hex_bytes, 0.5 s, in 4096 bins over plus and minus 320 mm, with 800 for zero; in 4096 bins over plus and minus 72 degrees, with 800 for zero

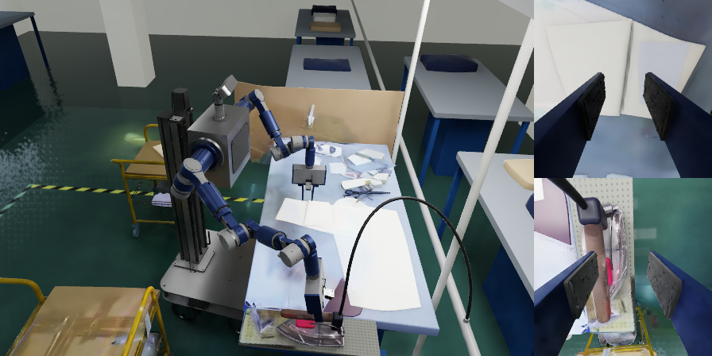R 171 1107 840, 17 98 -3, -16 0 -99, 47. L 194 1165 1541, 0 100 0, -100 0 8, 37. Base. Head 6 52. Camera 1284, 0 56 83, 100 0 0

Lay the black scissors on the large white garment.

80080080080080080075F8008008008008008008F38947DB7C6800800
